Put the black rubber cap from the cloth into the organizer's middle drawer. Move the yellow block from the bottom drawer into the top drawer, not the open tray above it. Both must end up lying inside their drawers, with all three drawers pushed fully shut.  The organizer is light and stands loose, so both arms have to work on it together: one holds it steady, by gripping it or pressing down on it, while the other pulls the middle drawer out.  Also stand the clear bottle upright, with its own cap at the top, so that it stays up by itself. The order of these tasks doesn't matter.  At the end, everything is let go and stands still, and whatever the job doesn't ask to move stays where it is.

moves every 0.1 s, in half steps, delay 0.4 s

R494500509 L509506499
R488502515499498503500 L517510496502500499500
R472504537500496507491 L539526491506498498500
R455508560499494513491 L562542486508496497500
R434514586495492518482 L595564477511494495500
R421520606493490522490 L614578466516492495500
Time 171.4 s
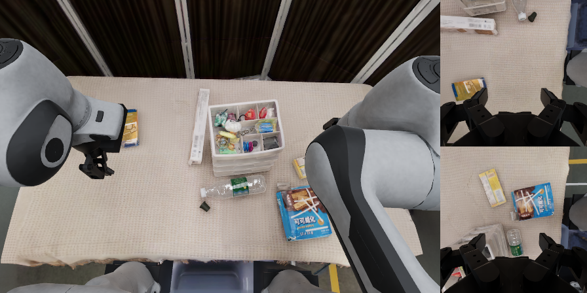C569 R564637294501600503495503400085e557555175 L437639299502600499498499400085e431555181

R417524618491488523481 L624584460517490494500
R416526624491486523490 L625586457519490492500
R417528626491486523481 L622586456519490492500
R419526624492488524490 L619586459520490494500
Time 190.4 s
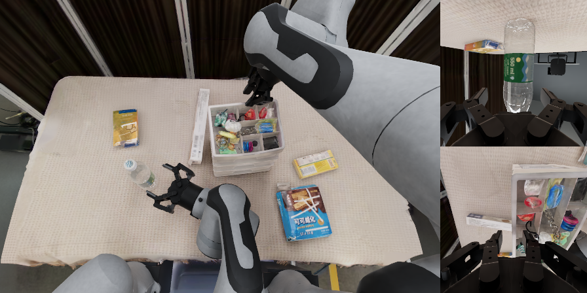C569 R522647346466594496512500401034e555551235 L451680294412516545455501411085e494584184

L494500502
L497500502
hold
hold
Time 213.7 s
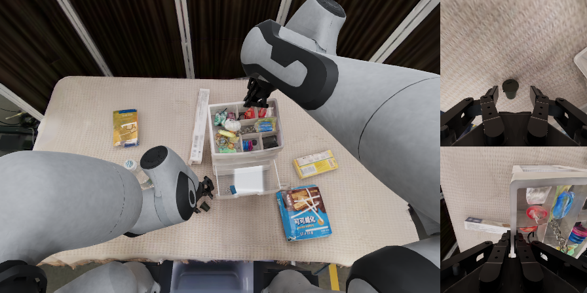C569 R522656347466594497512501401005e555552238 L489707279530594483566493575052e440551242

R497520492 L494508487498496504500
R497520492 L494506487498496504500
R497520492 L492506488498496504500
R497520492 L493506490
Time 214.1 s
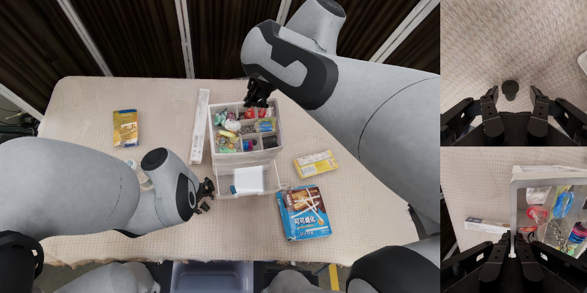C569 R522656347466594497512501401005e555552238 L490708279531593482565493575052e438552246

R497520492 L495504492
R497520492 L497502495
R497520492
R497520492
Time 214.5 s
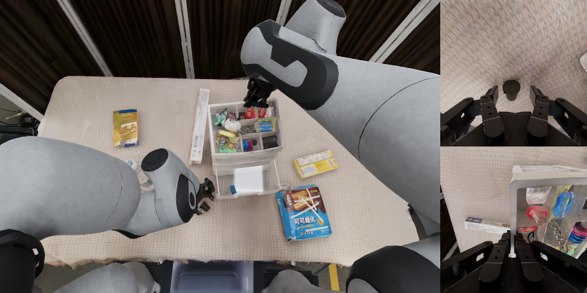C569 R522656347466594497512501401005e555552238 L490709278530594482564494576052e438553246

R497520492
R497520492
R497520492 L499500503500500500460
R497520492 L499498503500500500460
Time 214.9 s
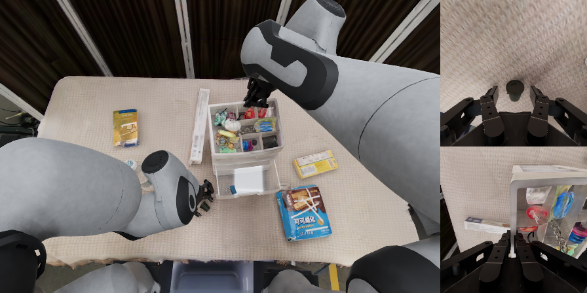C569 R522656347466594497512501401005e555552238 L490709277530594482564495577052e438553246

R497520492 L499498503500500500460
R497520492 L501498502500500500465
R497520492 L501498502500500500479
R497520492 L501498502500502500479
R497520492 L497488502500502500479
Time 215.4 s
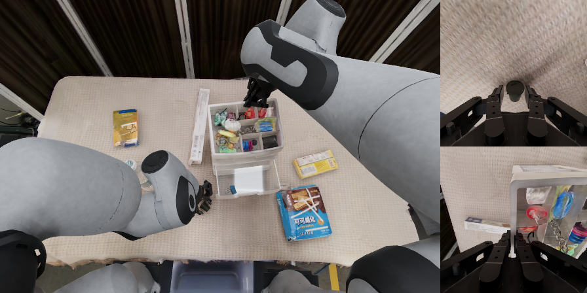C569 R522656347466594497512501401005e555552238 L489709277530594482564495577021e438553246

R497520492 L493478504
R497520492 L484448508
R497520492 L473422513
R497520492 L463392524506506506490
R497520492 L455372534515508512490e656522201
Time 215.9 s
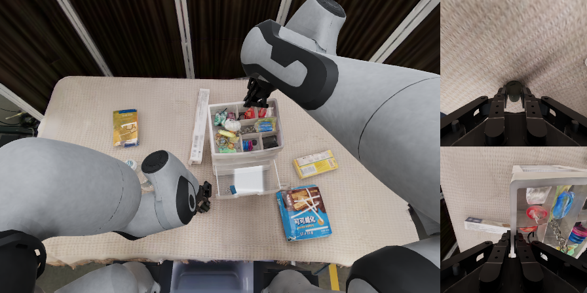C569 R522656347466594497512501401005e555552238 L490709277530594481564495577021e440552243

R497520492 L464356540521512515490e625546216
R497520492 L482346538525514512490
R497520492 L502364529522516512490
R497520492 L512386523519518511490
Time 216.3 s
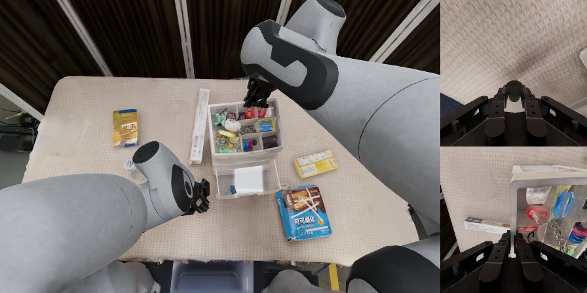C569 R522656347466594497512501401005e555552238 L487698277532592476564498577021e451550222

R497520492 L529420519518522512490
R497520492 L544446517518526512490
R497520492 L564466518519532514490
R497520492 L580480517523538516490
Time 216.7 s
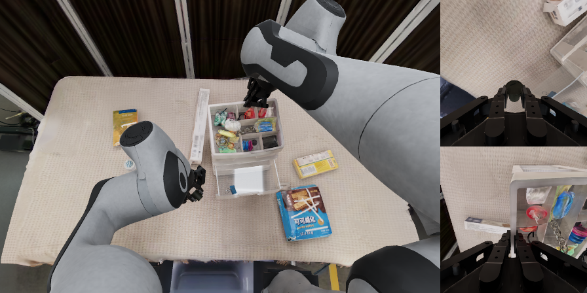C569 R522656347466594497512501401005e555552238 L485678283525596485570493571021e462556193

R497520492 L591486522526542519490
R497520492 L595490524529544519490
R497520492 L597494525529542519490
R497520492 L597496528528542520490
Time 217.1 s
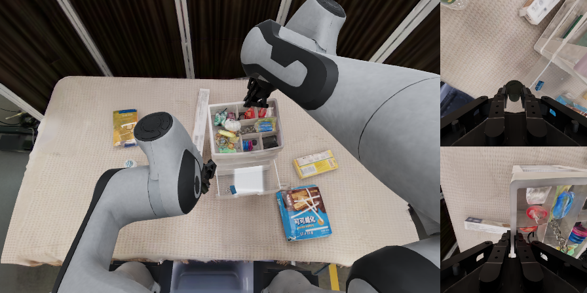C569 R522656347466594497512501401005e555552238 L493671286517598491580492559021e464559185

R497520492 L570500524519530514490
R497520492 L570506526518528512490
R497520492 L571510532518528512490
R497520492 L561512527514524510490
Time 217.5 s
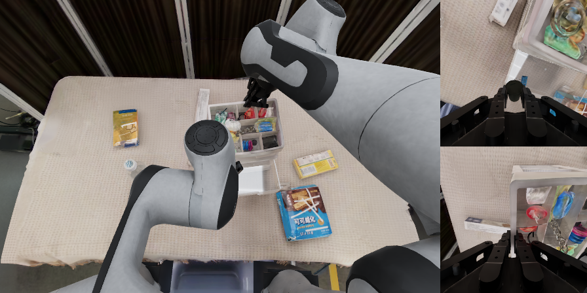C569 R522656347466594497512501401005e555552238 L507670289506600504592493539021e467561183

R497520492 L563516523511524510490
R497520492 L561518525511524510490
R497520492 L551530524510520508490
R497520492 L544540519506518506490
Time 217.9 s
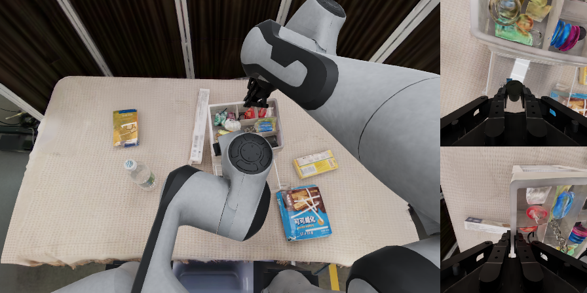C569 R522656347466594497512501401005e555552238 L517670293500599514597496526021e471563184

R497520492 L526554514502512503490
R497520492 L515558512499510503490
R497520492 L510552508497506499490
R497520492 L510546505496506498490
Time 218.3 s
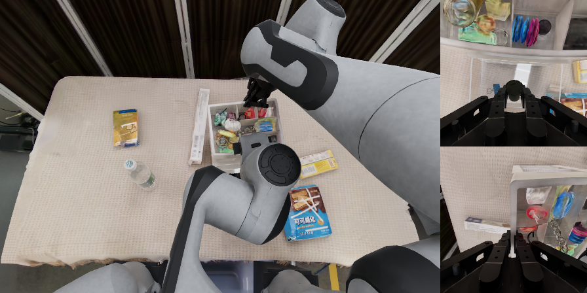C569 R522656347466594497512501401005e555552238 L525674295497598521599499517021e476565186

R497520492 L514538503495506496490
R497520492 L517534501496504493490
R497520492 L517530501495504492490
R497520492 L516528499495504492490
